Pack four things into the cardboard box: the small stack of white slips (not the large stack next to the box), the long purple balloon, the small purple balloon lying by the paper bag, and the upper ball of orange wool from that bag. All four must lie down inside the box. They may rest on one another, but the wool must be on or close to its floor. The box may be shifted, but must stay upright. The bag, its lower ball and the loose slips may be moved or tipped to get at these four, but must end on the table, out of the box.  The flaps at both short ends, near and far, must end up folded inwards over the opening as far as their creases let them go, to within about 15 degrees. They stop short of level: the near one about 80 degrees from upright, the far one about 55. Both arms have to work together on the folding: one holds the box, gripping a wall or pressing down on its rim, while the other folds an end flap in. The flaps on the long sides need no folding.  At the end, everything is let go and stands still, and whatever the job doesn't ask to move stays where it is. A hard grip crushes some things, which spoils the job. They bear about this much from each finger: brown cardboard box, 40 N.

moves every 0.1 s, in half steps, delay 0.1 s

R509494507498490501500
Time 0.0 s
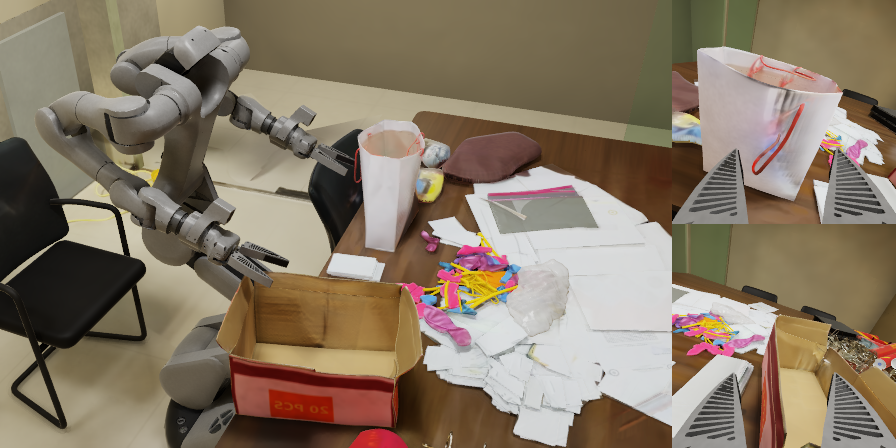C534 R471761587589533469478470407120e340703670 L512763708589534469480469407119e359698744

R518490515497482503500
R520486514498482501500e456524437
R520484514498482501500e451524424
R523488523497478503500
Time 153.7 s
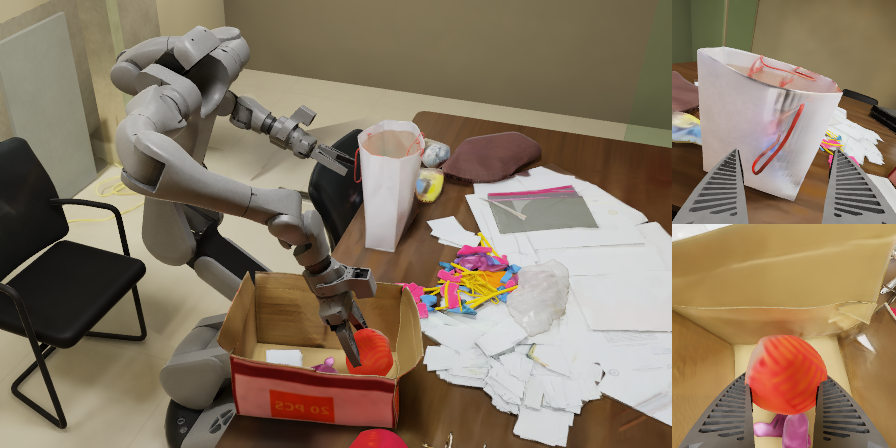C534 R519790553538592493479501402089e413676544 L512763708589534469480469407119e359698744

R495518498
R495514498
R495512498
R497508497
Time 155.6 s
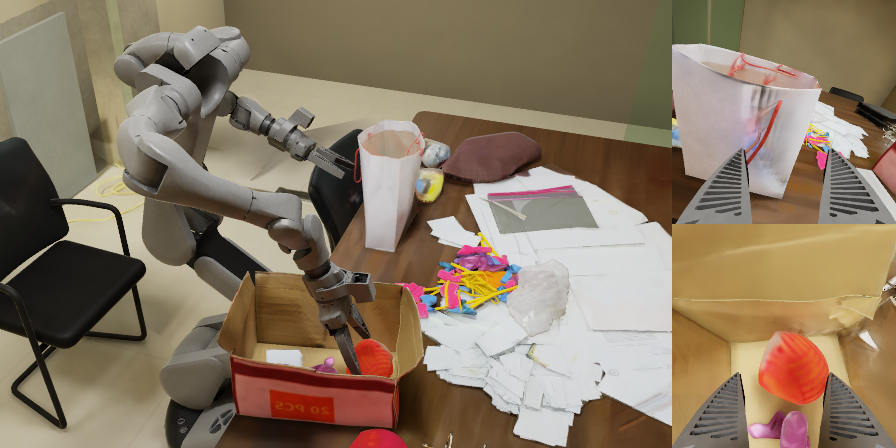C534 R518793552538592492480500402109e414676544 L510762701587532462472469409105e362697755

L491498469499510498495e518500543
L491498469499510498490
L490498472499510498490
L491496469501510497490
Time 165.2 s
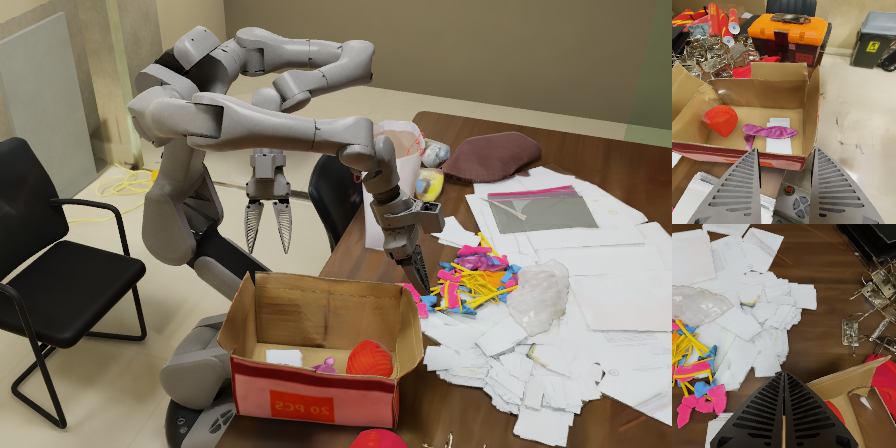C534 R552755561536592488467500406000e444662556 L463751592501575434400501500071e516671707

L480492475504504501500
L477498478506504500500
L476504481506504500500e472448463
L477504483506504500500e469440467
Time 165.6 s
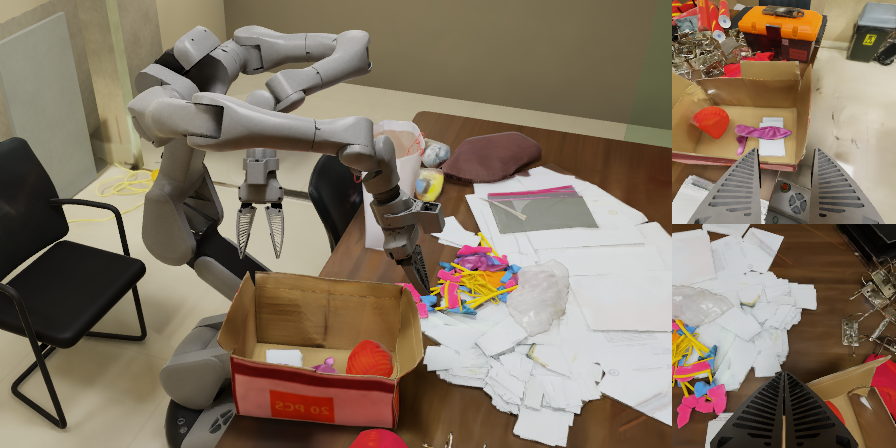C534 R552755561536592488467500406000e444662556 L458751588499578438400500503071e512662700

L484494480504504499500
L483498483
Re501510497 L481502490504504501500e472460476
Re501510497 L486506490504504501500e468454477
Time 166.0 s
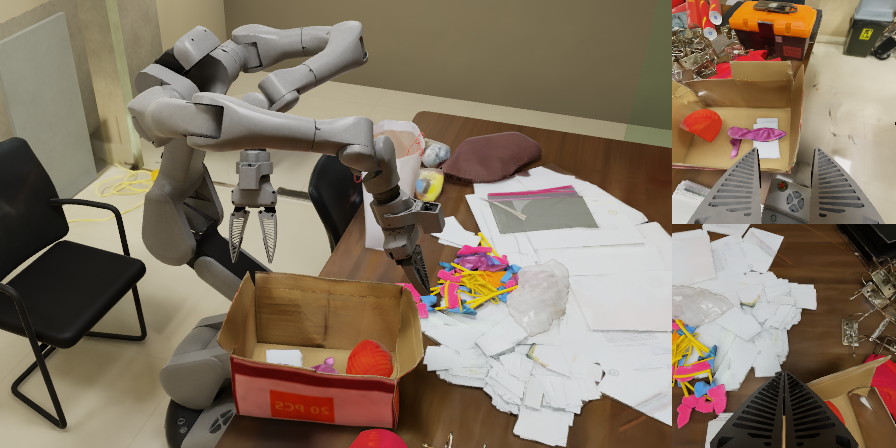C534 R552754561536592488467500405000e444662556 L454752585497580440400500505071e507655694

R496506499 L496500484504502499500
L495504487
L492508490504502499500
L492510495e481482483
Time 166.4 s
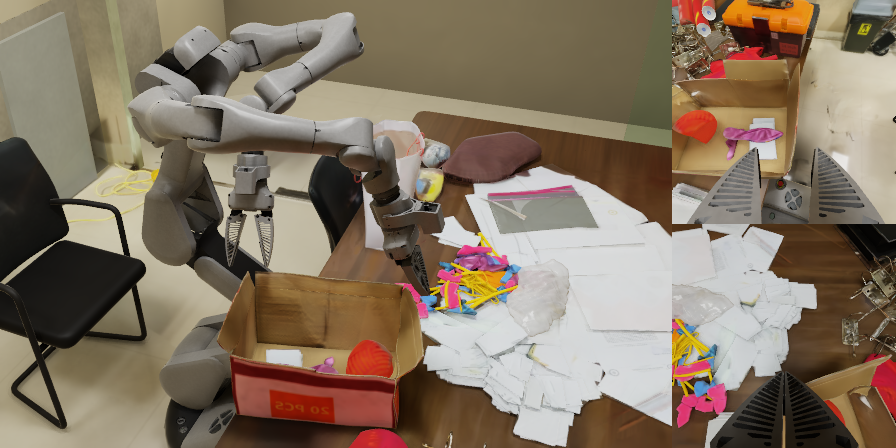C534 R552755561536593488467500405000e444663556 L453752582496581442400500507071e503649690

L492508495504502501500e481480488
L495502491
L495504493503502501500
L494506496
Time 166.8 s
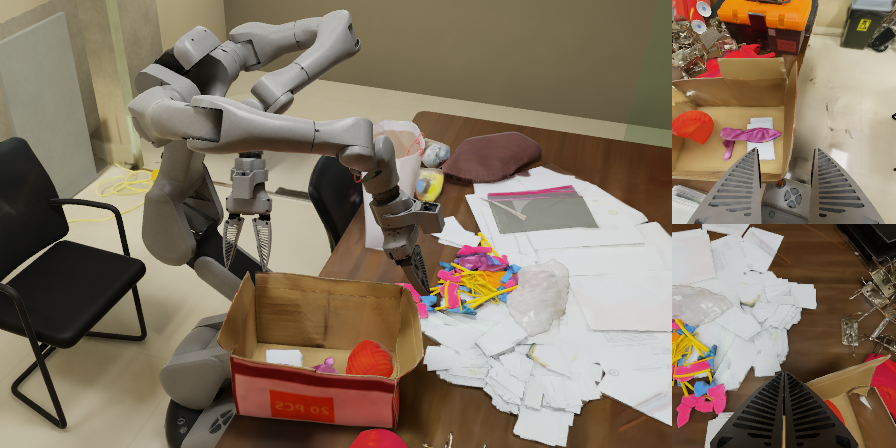C534 R552755561536592488467500406000e444663556 L452753581496582444400500508071e500647688

L495508493502502499500
L494508494504502499500e484490486
L495508493e484490486
L495506493503502501500
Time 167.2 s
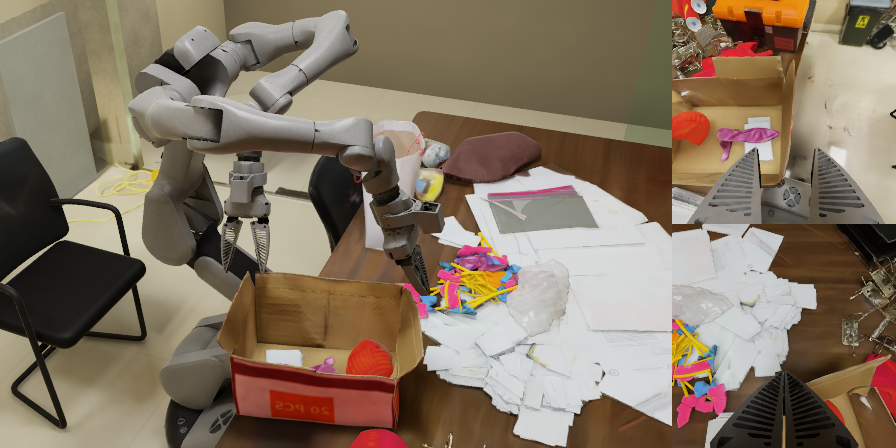C534 R552755561536592488467500406000e444663556 L451755579495583445400500509071e498647685

L494506494
L496506495502502499500
L497506497
hold
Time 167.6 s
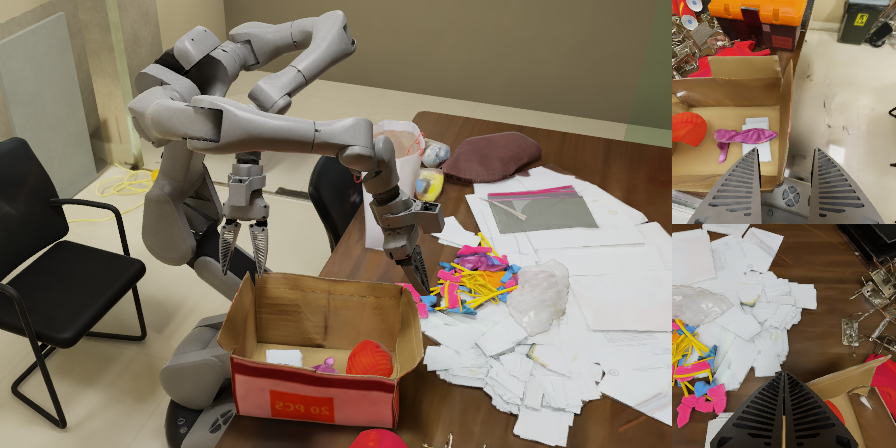C534 R552755561536592488467500406000e444663556 L450756578494584446400499510071e497647684

hold
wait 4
L502510493
L502520489
L499526485
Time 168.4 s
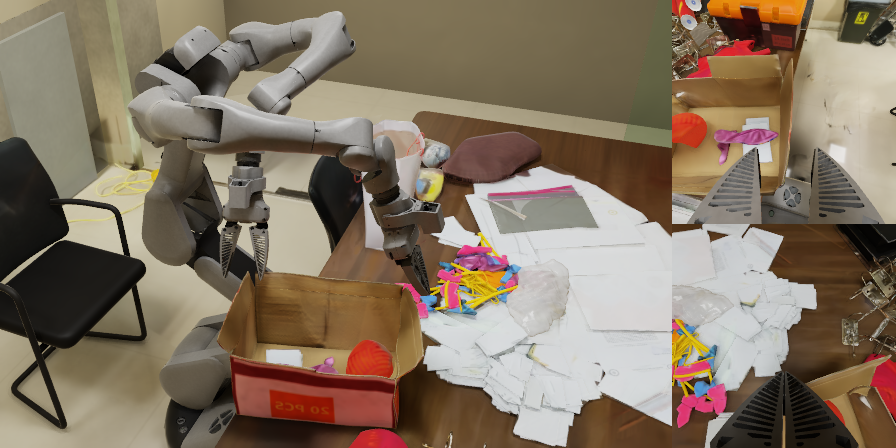C534 R552755561536592488467500406000e444663556 L450757577495584446401500510071e496647683

L496526484
L495522487
L497522486
L498524484
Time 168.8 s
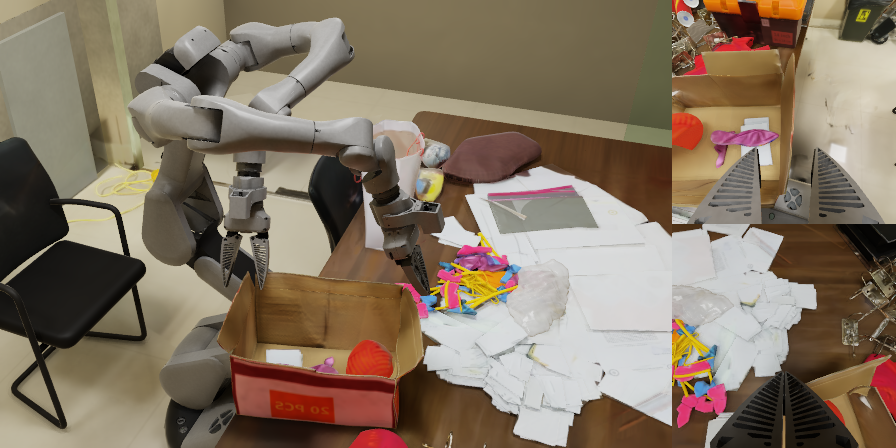C534 R552755561536592488467500406000e444663556 L451762575495584446401500510071e496650680

L496526484
L496526484e503534486
L496526484e505536485
L498524488
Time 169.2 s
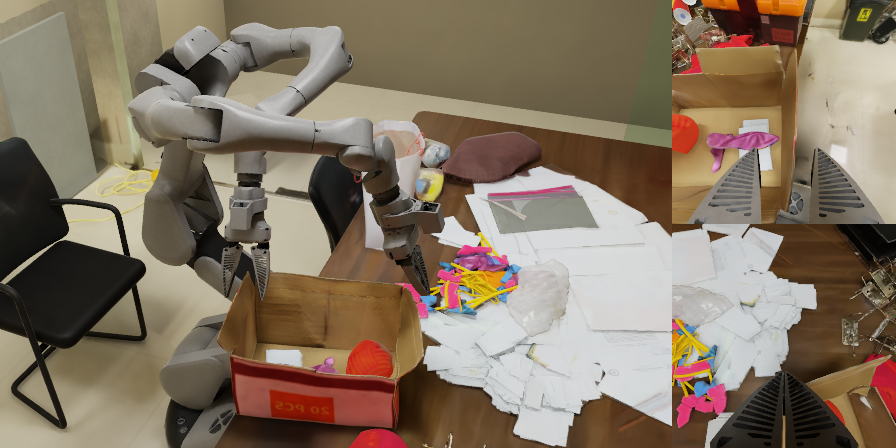C534 R552755561536592488467500405000e444663556 L451767572494584446401500510071e495655677

R502506499 L498526488
R503514497 L497526486
R506518498 L496526484
R506520498 L498526484e502534487
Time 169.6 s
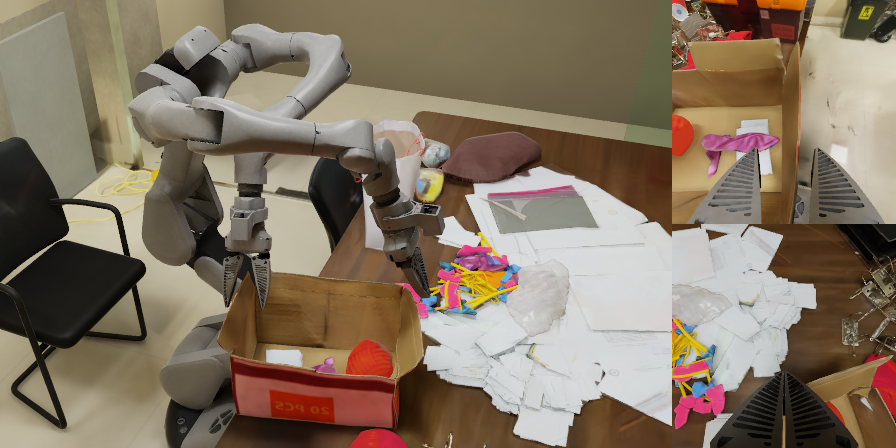C534 R552756560536592487467500406000e444664556 L451772569495584446401500510071e495659674

R506516500 L497522486e503536490
R506520498 L496524489
R508526497 L499522485
R508528497 L498526488
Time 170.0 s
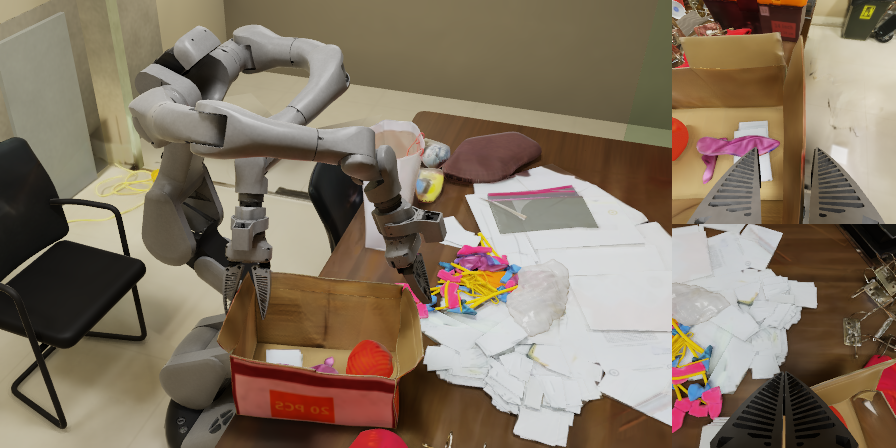C534 R553760560536592487467500406000e445666556 L452776566495584446401500510071e495664672

R504518501 L497516492501502502495
R503508501 L495504498501500502495e504516499
L498500501501500502490e504514501
L500502500500500500490
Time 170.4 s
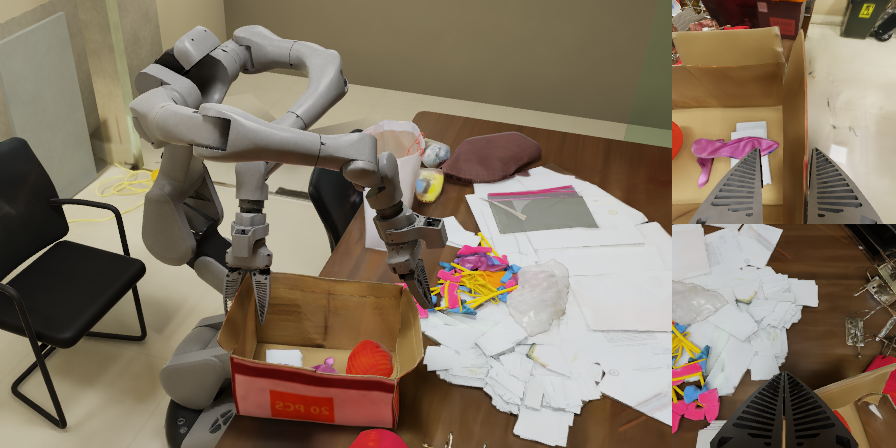C534 R554763559536592487467500406000e446668556 L451779565494584447401500511064e494666671

L500500500500500500490
L500500500500500500490
L500500500500498500490
L500500500500498500490
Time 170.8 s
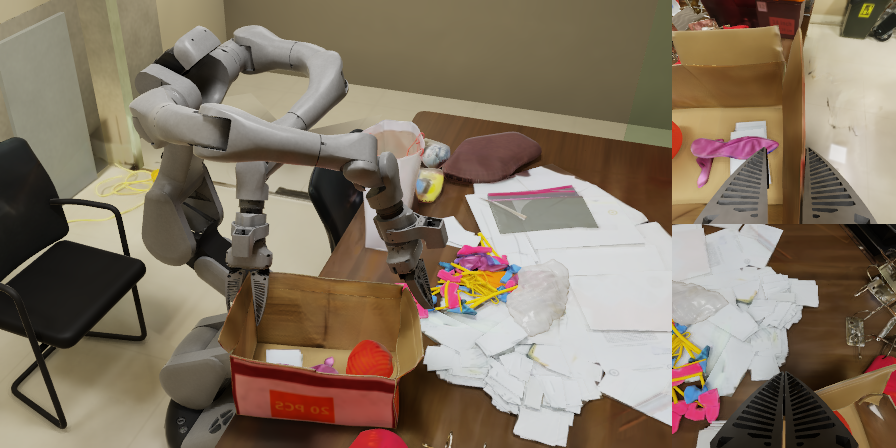C534 R554763560536592488467500406000e446668556 L452779565494584447401500511047e495667671

L497500499501500502490
L496500499501500502490
L498500501500500500490
L498500501500500500490
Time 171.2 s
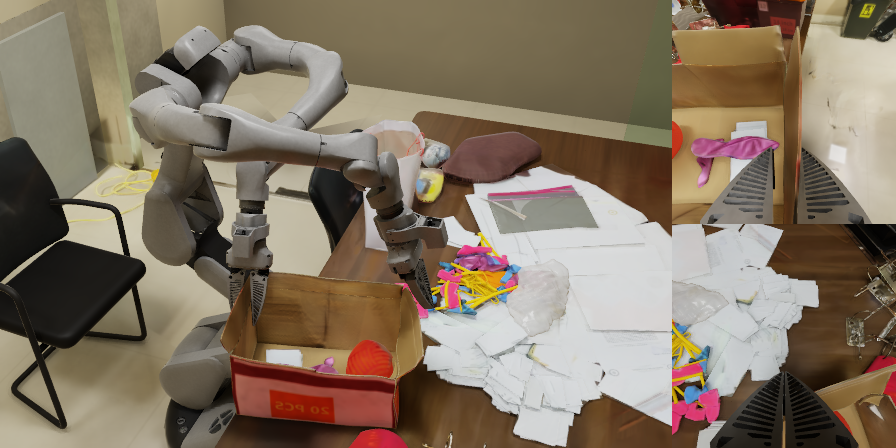C534 R554763560536592488467500405000e446668556 L452779565494584447401499510030e494667671

L498498501500500500490
L500498500500500500490
L502500499500500500491
L502500499500500500494
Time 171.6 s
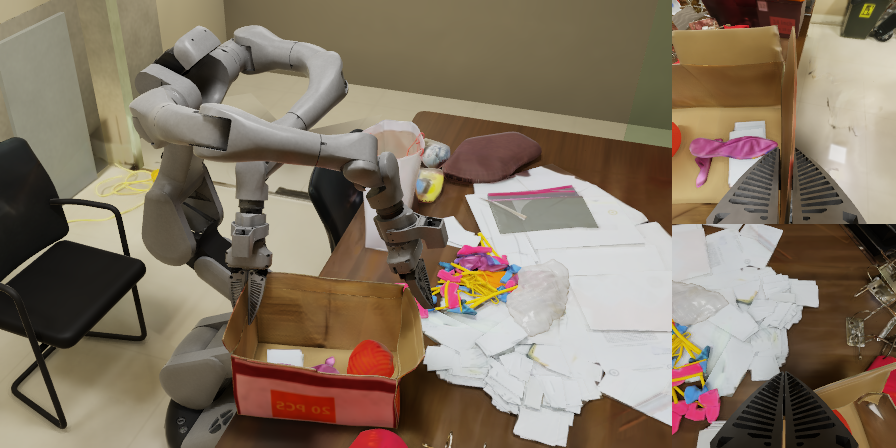C534 R554763560536592488467500405000e446668556 L451779565494584447401499510015e494667671

L502500499500500500495
hold
R487498500 L502500499500500500505
R475494503
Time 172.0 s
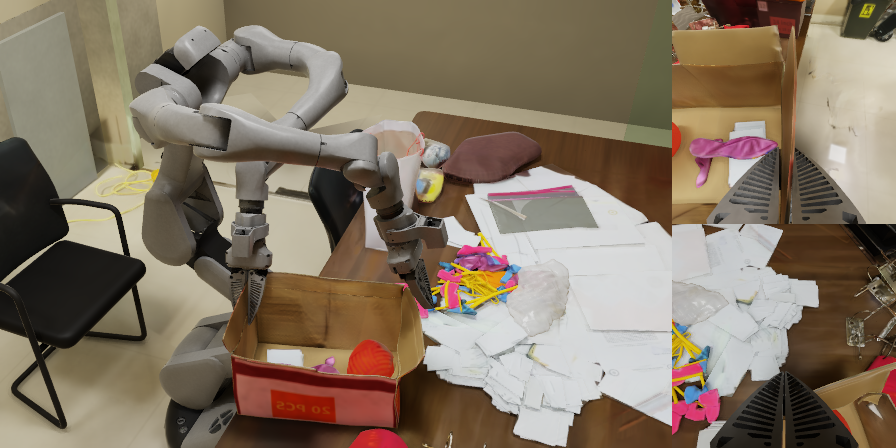C534 R554763560536593488467500405000e445667556 L451779565494584447401499510014e494667671

R472488499
R478488499
R475490503 Le505514502
R472490504 Le507516502
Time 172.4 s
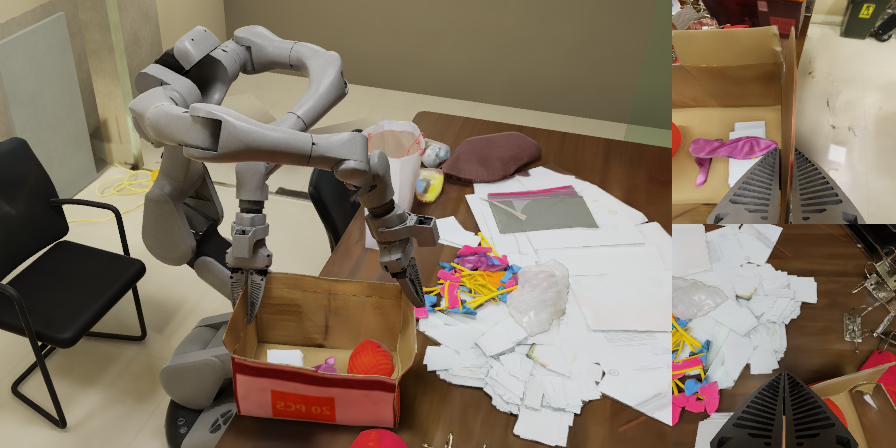C534 R549762560536592487468500405000e441667553 L451779565494584447401499511014e495667671

R470490505e471504485
R476490504e476504487
R477492506
R474494503
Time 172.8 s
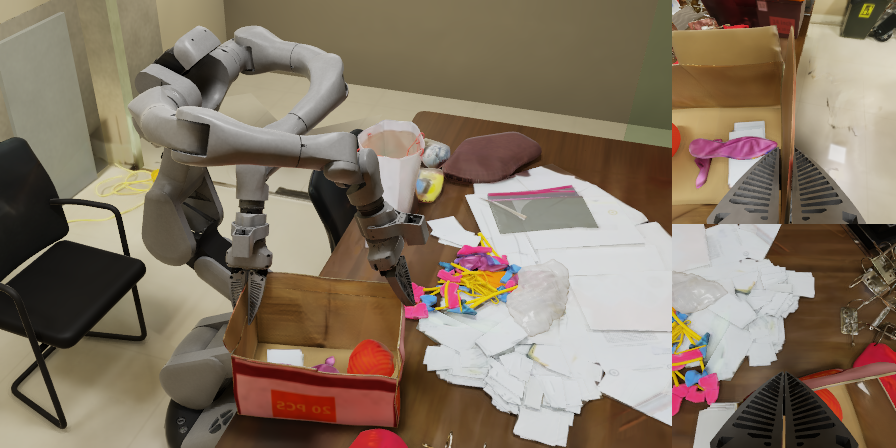C534 R543762561536593487468500405000e436667551 L451779565493584447401499511014e495669671

R473496501
R479496501 Le507516502
R477498502 Le507518502
R475498501
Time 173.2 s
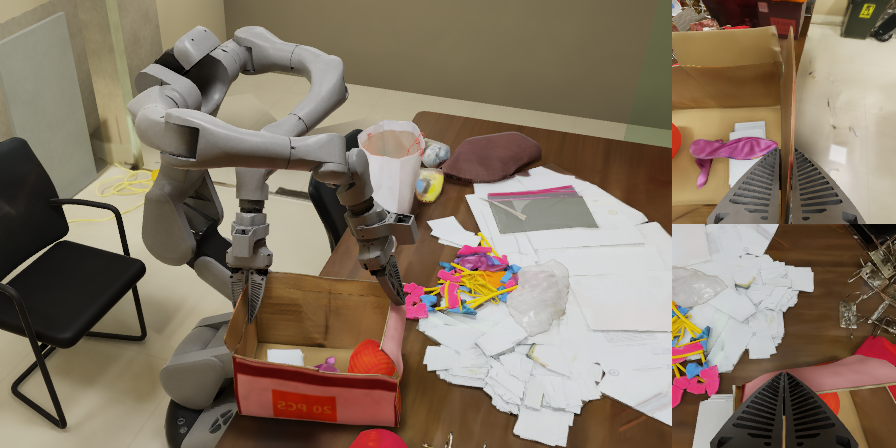C534 R538762562536593488468500405000e431667549 L451779565494584447401499510014e496670672

R472500499
R478498499e479488495
R481500500e482486498
R487496505
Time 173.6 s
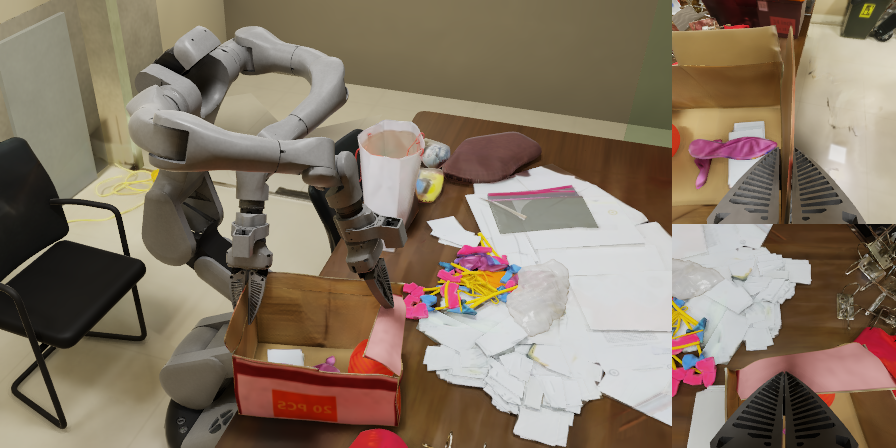C534 R532764561535593488467500406000e427667547 L451779565494584447401499510014e496671672

R492496503
R497496499 Le503512501
R497486499498500501514 Le504512501
R494474502498500501507
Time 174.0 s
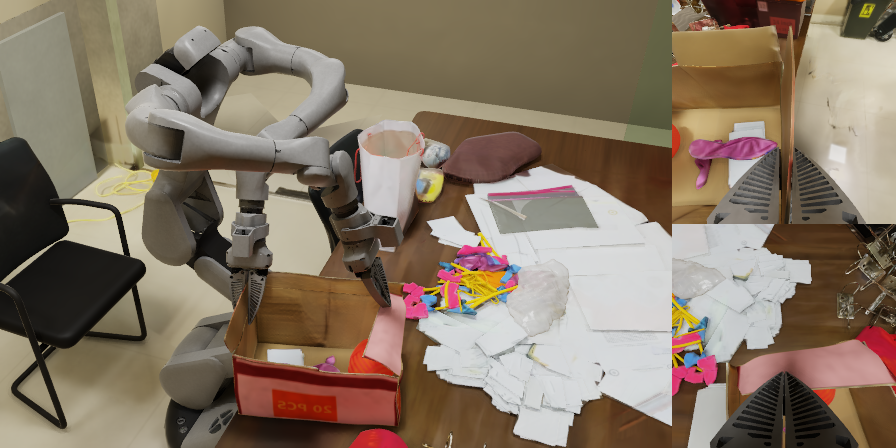C534 R531763562536592487467500405002e425666547 L451779565494584447401499511014e496672672

R494466506
R494464506
R496468506
R490476497502500499518e484478502
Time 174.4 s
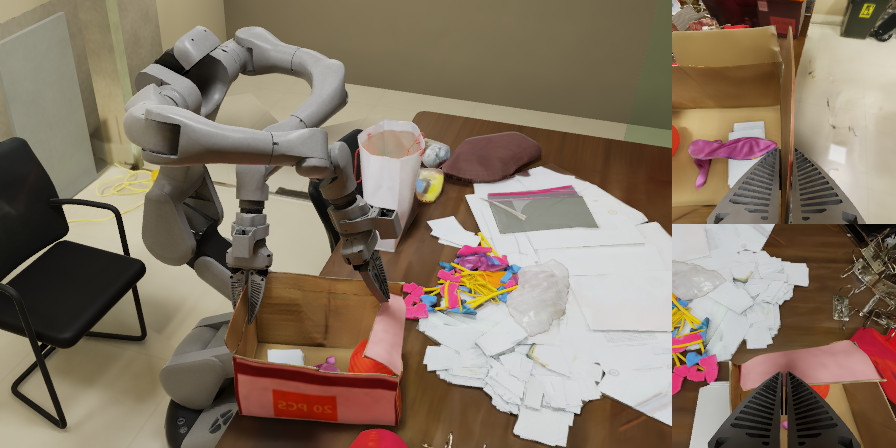C534 R530759562535593487467499406004e424664547 L451779565494584447401499510014e497672672

R484484486502498499518e477482500
R485482482501496497510
R484484478 Le505514502
R480490480500496500500 Le505516502
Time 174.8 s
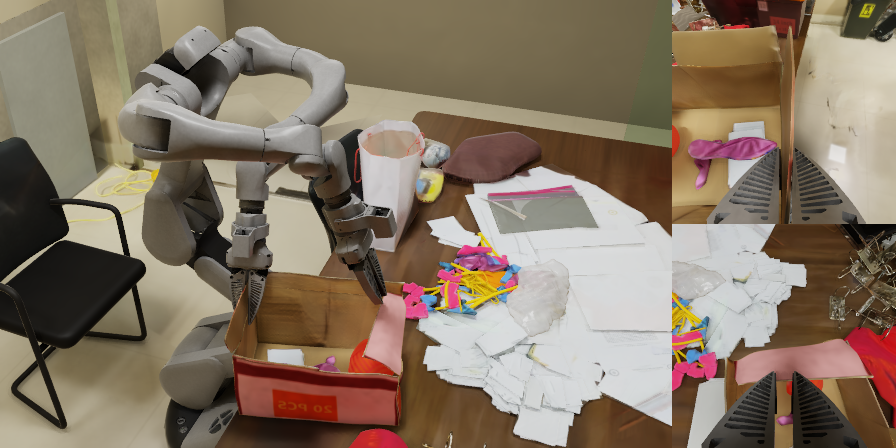C534 R527756559536593488468500405021e420662547 L452779565494584447401499510013e497673672

R482490481 L496504501
R485492482500496500500 L498500501
R486494479501496497508
R484496478502496499508
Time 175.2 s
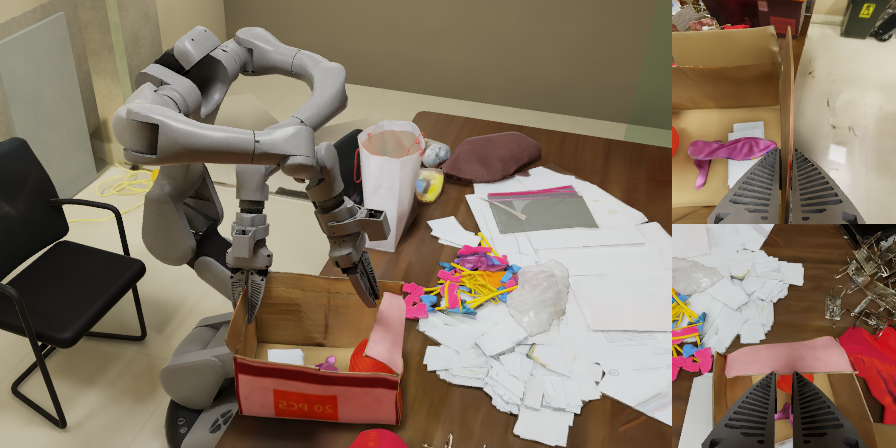C534 R523755555536593488471499404023e416664546 L451779565494584447401499510013e497674672

R482496479500498500505
R483496476500498500500
R483498476502496499500
R482498475
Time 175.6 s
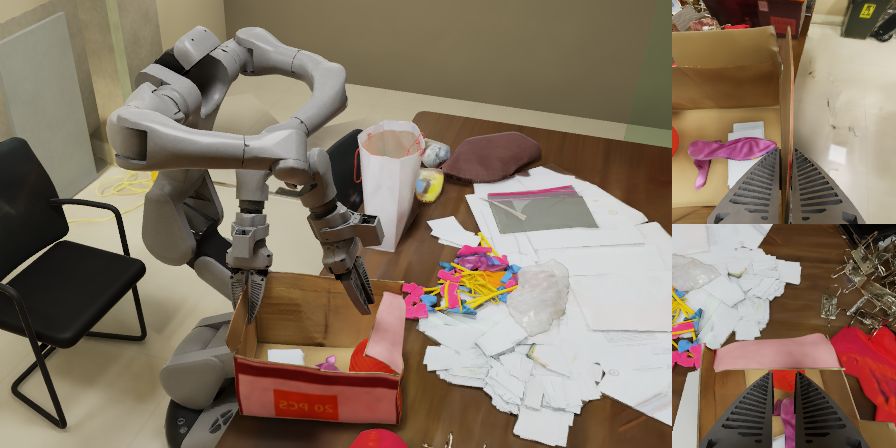C534 R520756550536593490474499404029e412666545 L451779565494584447401499510013e497675672

R481498477500496500500
R486496484
R486496484499498498509
R486496478501498497509
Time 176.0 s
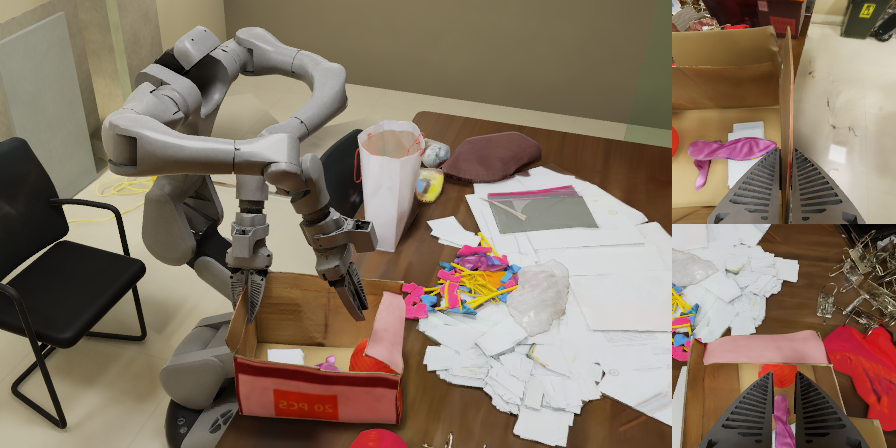C534 R517756546536593490476499403031e409668545 L451779565494584447401499510013e497675672

R482498479502496499505 Le503512501
R483496476e484498502 Le503512501
R484494478500496500500e484494502
R487490475
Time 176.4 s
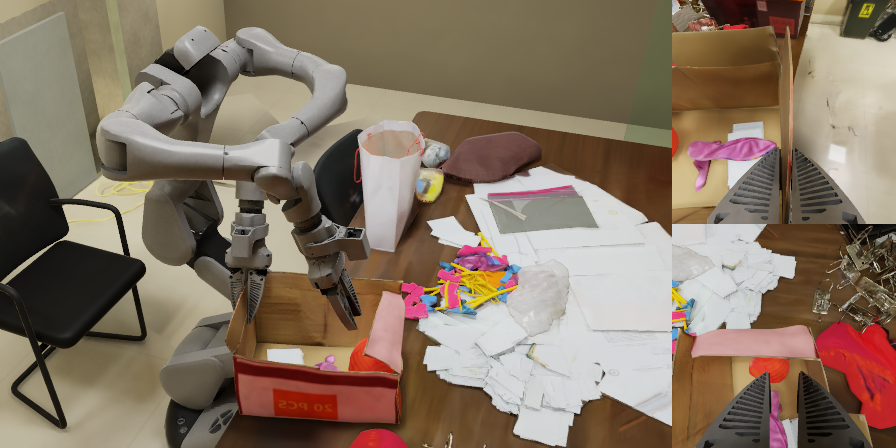C534 R513757541536593492478500402037e406670544 L451779565493584447401499511013e498676672

R486492478501496497500
R488496483
R488496483502498499508e486490503
R488494479500496500508e486486503
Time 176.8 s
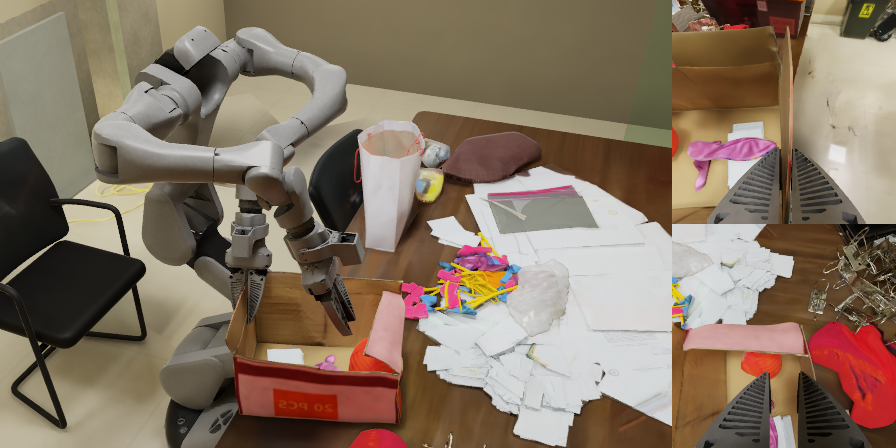C534 R509757537536593493481500402039e403671545 L451779565494584447401499511013e498676672

R494484472497496497505
R487490477
R482498479502498499500
R484498478502496499500e482492502
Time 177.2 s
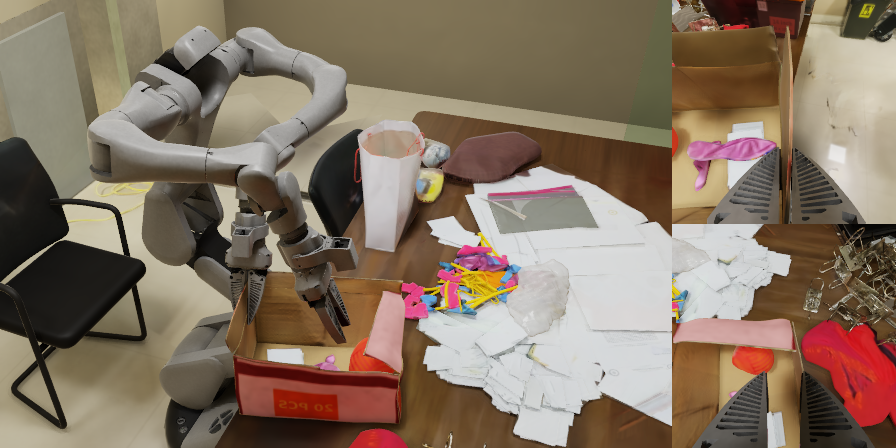C534 R507757532537593493483499401044e400670545 L451779565494584447401499511013e498676673

R484498478e482488504
R499482479499498496500
R502492482499496496506
R496512482499496498506
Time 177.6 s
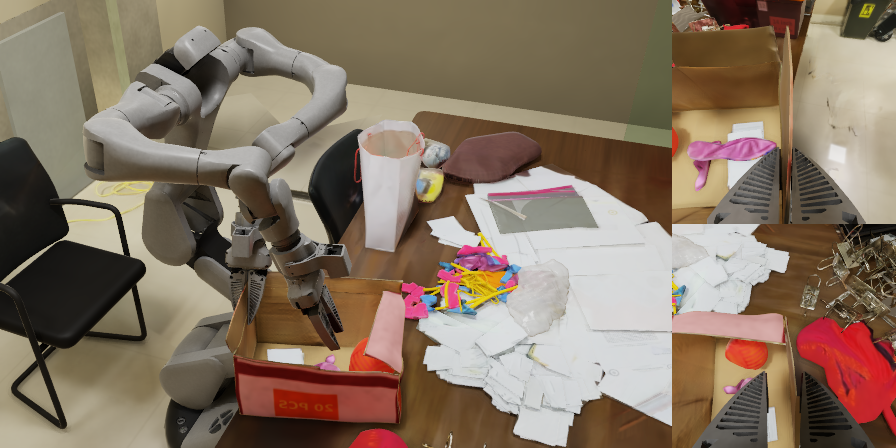C534 R503757528537593494486499401046e398670545 L451779565494584447401499510013e498676673

R494518483
R498518484
R498520482502498499500e496500501
R496522482e496500501
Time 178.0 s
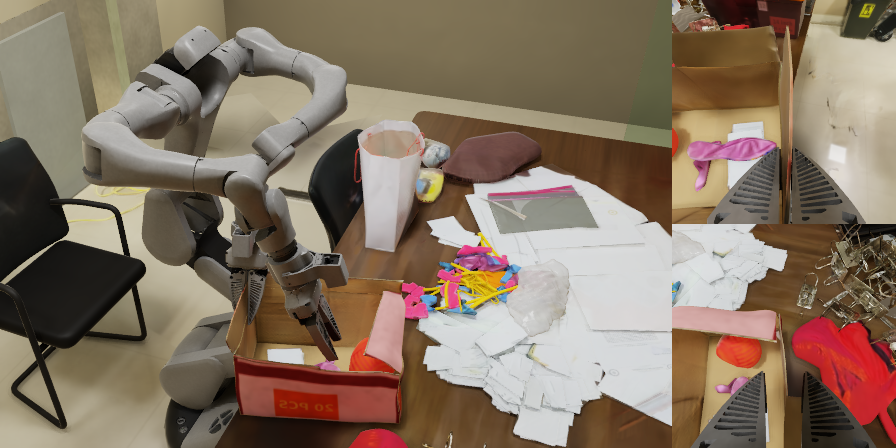C534 R502761524537593495487499401050e397672545 L451779565494584447401499510013e498676673

R500508487
R505514496
R510522498
R513528500
